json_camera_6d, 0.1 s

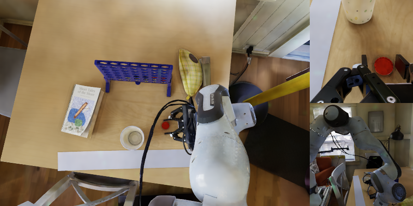R 49 97 938, -75 19 63, -9 -98 18, 49. Camera 968, 0 -16 -99
{"arm": {"position": [0.049, 0.097, 0.938], "rotation": [-0.653, -0.082, -0.753, -0.088, -0.979, 0.183], "gripper": 0.049}}

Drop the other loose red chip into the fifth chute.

{"arm": {"position": [0.049, 0.093, 0.951], "rotation": [-0.673, -0.082, -0.735, -0.063, -0.984, 0.167], "gripper": 0.048}}
